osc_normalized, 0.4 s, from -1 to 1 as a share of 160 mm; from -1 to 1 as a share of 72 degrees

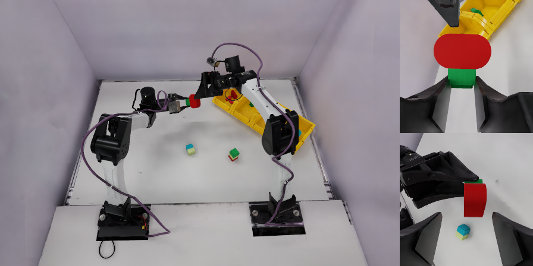R 464 -14 211, 29 81 -51, 58 -57 -58, 67. L 473 50 151, 22 -97 -9, -79 -13 -60, 31. Camera -171 6 947, 51 -1 -86, -2 -100 0

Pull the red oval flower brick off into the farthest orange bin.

[0.006, 0.057, -0.050, -0.002, 0.000, 0.006, -0.44, -0.001, 0.000, -0.002, 0.000, 0.000, 0.000, 1.00]
